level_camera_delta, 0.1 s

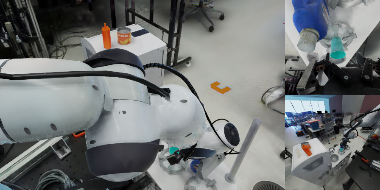R 137 835 555, -37 85 37, -74 -3 -67, 78. Camera 924, 0 67 74, 100 0 0

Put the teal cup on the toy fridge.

R506522510501504497501
